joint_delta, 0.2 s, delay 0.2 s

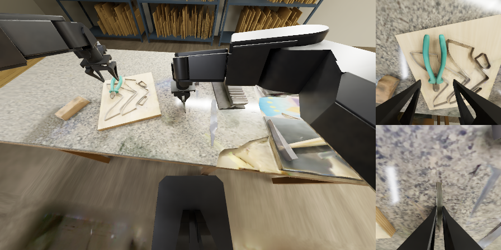R joints -79 1 99 -73 -108 -65 61, 592 47 12, 2 1 -100, 11 -99 0, 11. L joints 92 -45 -110 62 107 21 -73, 663 397 82, 0 0 -100, 12 -99 0, 65. Torso joints 20. Base. Camera 220 26 406, 50 0 -87, -1 -100 0

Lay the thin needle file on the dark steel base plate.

R488500501485494479527493 L500500500500500500500501 B500500500
